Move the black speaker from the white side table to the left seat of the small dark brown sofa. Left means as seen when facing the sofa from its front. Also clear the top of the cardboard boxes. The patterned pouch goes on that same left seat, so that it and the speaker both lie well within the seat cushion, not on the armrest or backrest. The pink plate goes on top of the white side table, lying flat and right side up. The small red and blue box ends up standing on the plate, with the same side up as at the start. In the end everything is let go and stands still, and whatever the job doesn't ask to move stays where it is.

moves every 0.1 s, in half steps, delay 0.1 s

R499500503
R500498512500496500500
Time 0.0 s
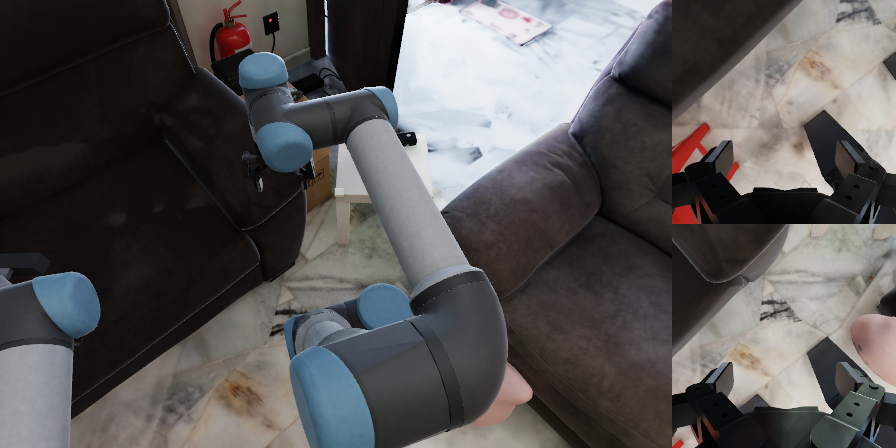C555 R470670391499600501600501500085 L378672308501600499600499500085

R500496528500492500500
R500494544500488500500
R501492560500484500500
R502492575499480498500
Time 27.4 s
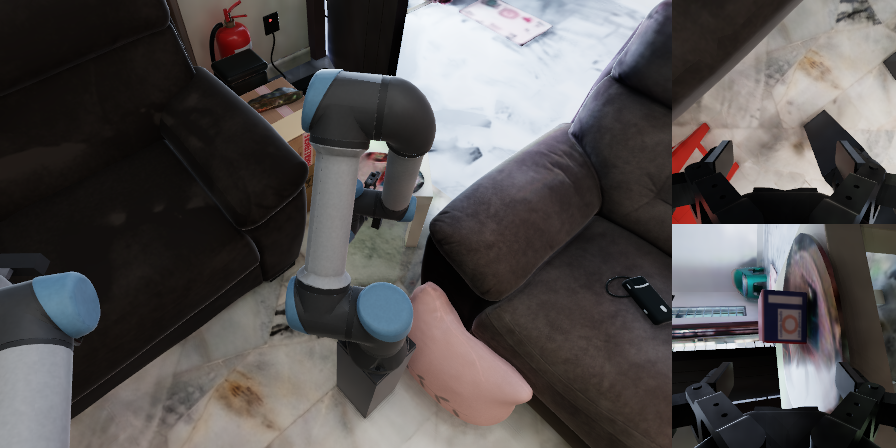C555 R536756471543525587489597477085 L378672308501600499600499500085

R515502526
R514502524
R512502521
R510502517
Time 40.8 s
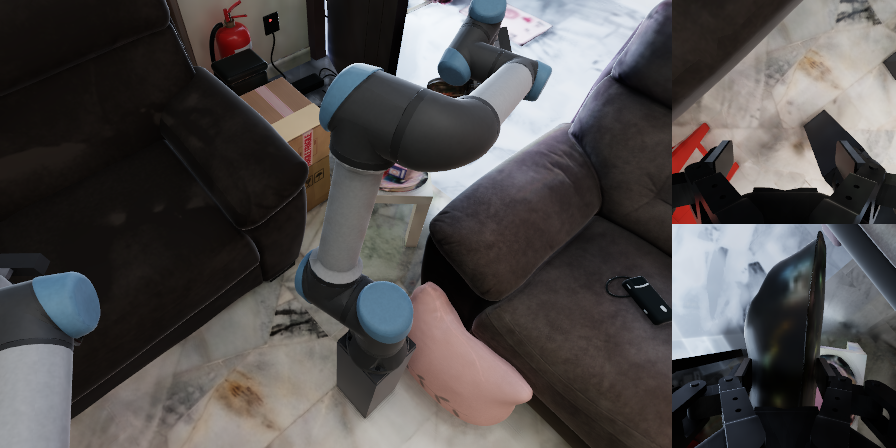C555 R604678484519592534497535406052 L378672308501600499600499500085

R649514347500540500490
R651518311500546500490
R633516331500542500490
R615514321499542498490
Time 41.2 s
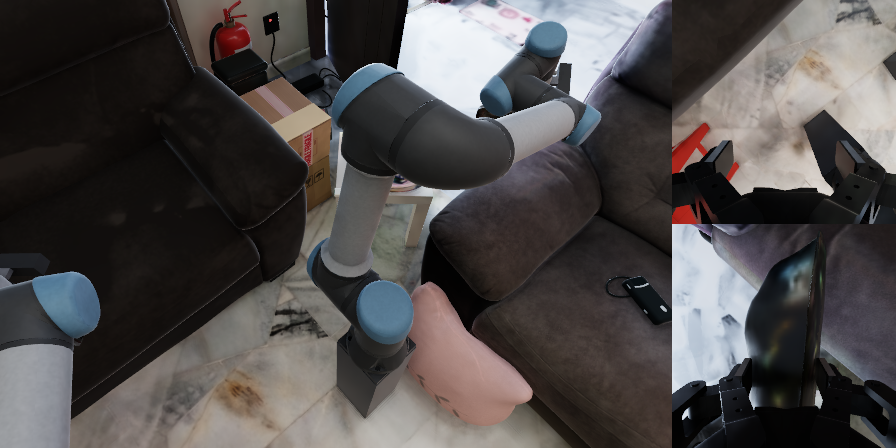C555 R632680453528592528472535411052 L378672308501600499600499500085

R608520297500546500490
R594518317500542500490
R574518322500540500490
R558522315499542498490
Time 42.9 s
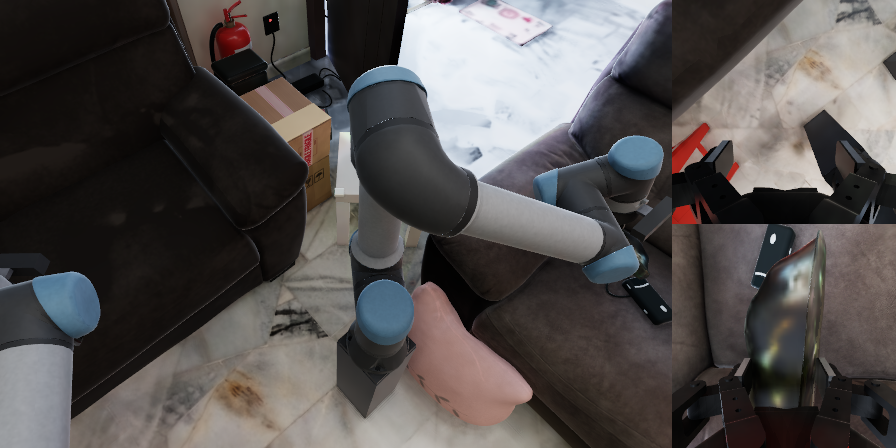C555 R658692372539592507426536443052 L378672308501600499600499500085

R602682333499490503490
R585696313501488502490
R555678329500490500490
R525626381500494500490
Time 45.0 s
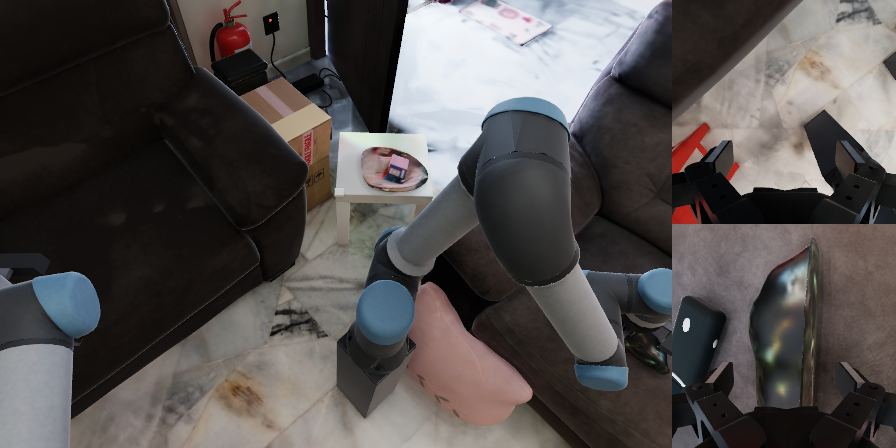C555 R672727333538592510431535437085 L378672308501600499600499500085

R488468495
R488466495
R488466495
R488464495
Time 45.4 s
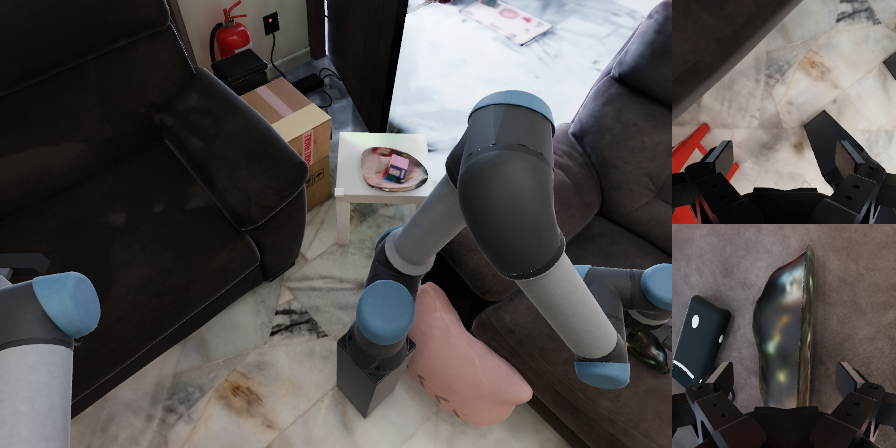C555 R670722333538592510431535437085 L378672308501600499600499500085

R488464495
R488464495
R488464495
R488466495
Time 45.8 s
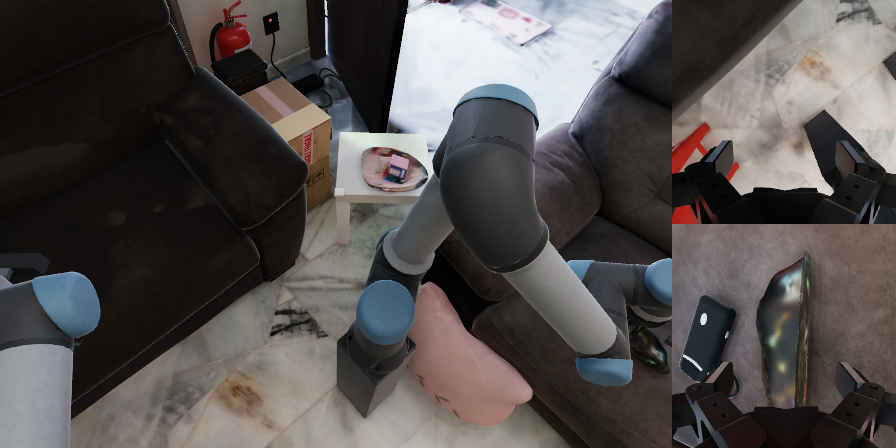C555 R668717332538592510431535437085 L378672308501600499600499500085

R492478498
R497488499
R500496500
R500496500
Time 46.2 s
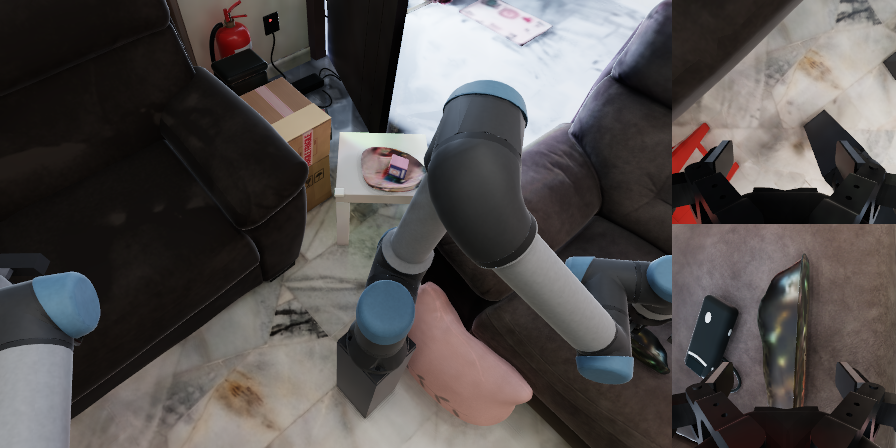C555 R667714332538592510431535437085 L378672308501600499600499500085

R500496500
hold
hold
hold
hold
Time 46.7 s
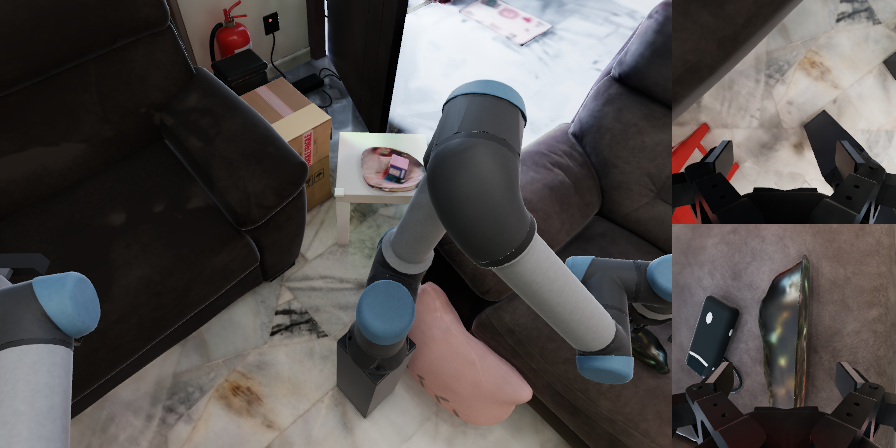C555 R667714332538592510431535437085 L378672308501600499600499500085

hold
hold
hold
hold
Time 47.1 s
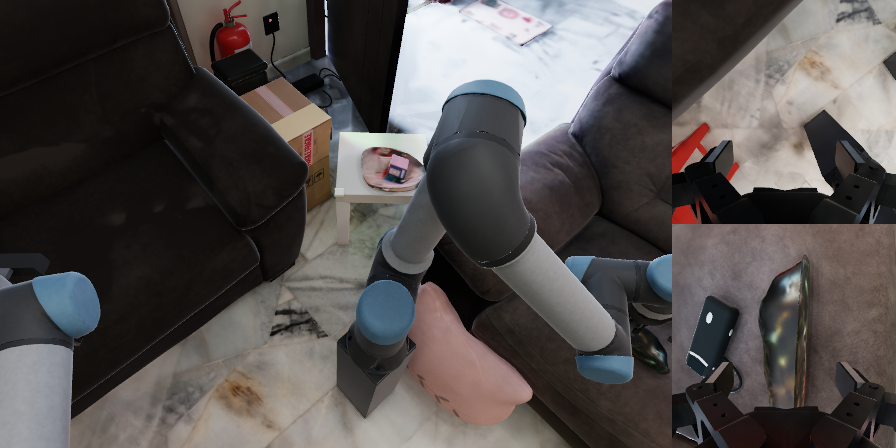C555 R667714332538592510431535437085 L378672308501600499600499500085

hold
hold
hold
hold
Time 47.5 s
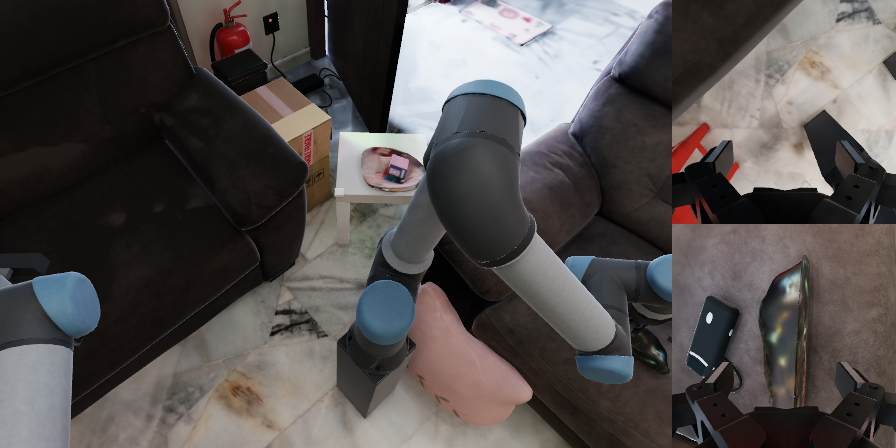C555 R667714332538592510431535437085 L378672308501600499600499500085

done
